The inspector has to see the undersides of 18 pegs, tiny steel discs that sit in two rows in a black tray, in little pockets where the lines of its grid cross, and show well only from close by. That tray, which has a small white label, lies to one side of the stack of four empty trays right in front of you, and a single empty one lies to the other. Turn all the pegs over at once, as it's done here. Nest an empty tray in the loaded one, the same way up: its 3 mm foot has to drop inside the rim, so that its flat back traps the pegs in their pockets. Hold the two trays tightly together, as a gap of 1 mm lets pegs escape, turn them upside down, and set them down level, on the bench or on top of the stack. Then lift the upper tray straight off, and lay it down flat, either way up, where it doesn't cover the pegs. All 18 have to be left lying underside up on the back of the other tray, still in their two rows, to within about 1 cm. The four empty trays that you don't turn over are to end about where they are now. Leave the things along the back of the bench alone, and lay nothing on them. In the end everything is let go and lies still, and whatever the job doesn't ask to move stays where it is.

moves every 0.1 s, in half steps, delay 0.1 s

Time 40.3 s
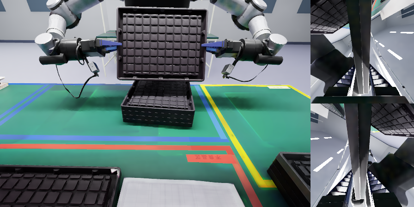C533 R467532415600499500500544590039e386504467 L547532415400500501499456410039e619504470

R498502496536502500490 L500500498536500500490e497506508
R498502496536502502490 L500500498536500500490e497510510
R498502496536502502490 L500498500536498502490
R500502496538500501490e501504508 L500498500536498502490
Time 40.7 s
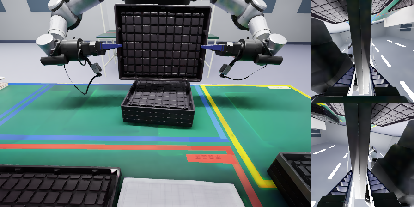C533 R467532415600498500501517599039e386505468 L547532415400500501499483401039e619503470

R500502496538500501490e503508510 L502500498536500500490
R498502496536502502490 L500500498536500500490
R498502498538502501490 L500500498536500500490e497508508
R498504498538502501490 L500500498538500499490e496512513
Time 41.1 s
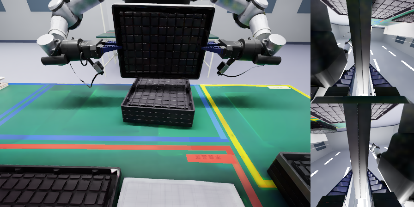C533 R467532415600499500500488599039e386505469 L547532415400500501499512401039e620502470

R500504498538500501490e501504510 L502498500536500502490
R500504498539500503490e501506512 L502498498536500500490
R498502498536500502490 L500498498536500500490
R498502498536500502490 L500498498536500500490e499504508
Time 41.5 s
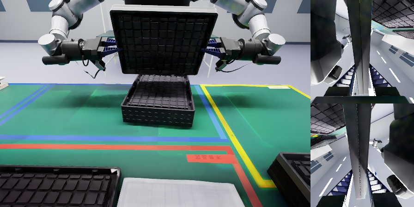C533 R467532415600499500500460592039e386505471 L547532415400500501499540408039e620502471

R498504498536500502490 L500500500536500500490e497510510
R500502500537500503490e499500510 L502498498534498502490
R500504500538502501490e500506514 L502502498536498502490
R498506498536504500490 L502504498536498502490
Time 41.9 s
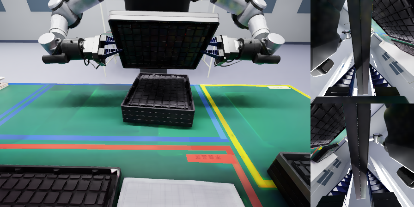C533 R467532415600500500500438579039e385504471 L547533415400499501498561421039e620502472

R498512498538504499490 L500508496536496502490e496512513
R498516498538504499490 L499510494537494503490e494518517
R500522498538506497490e507518521 L501514494535492504490
R500526500538508497490e509524527 L501518494535492504490
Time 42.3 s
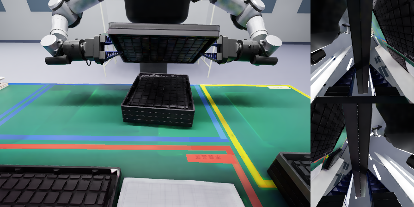C533 R467534414600498497500419559039e385503473 L547535415400497499498581442039e619504474

R498528498536510496490 L501524496537490503490
R498528498536510498490 L501526496537488503490e491522527
R500536498538512497490 L502534498537488503490e488526534
R500540500536512500490e510516531 L501534496533486504490
